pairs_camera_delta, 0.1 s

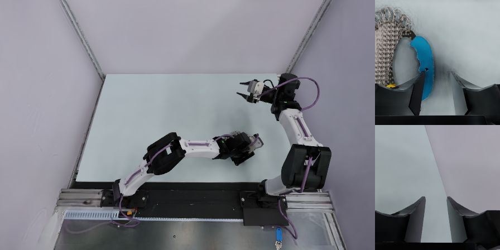R 230 -157 883, -86 -32 39, 26 -95 -19, 37. L 263 153 1004, 66 17 73, 35 80 -49, 42. Camera 967, -1 -52 -86

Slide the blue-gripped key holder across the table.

R: position x=+0 y=+0 z=+0 grip=-1 | L: position x=-3 y=-12 z=-8 rotation rx=-0.5 ry=-0.3 rz=-0.2 grip=+6
